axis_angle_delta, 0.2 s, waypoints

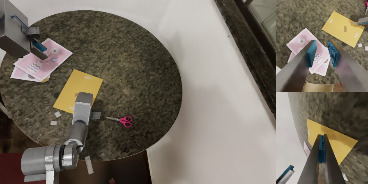R 533 0 34, 60 46 -66, -51 -42 -75, 1. L 525 216 120, 43 -27 -86, -53 -85 0, 26. Camera 313 -204 666, 54 14 -83, 62 -74 28

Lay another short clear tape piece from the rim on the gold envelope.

right position: -0.3 0.3 0.0; rotation: 0.25 -0.89 0.39 0.8; gripper: 0.0
left position: 0.0 0.1 0.0; gripper: 2.6
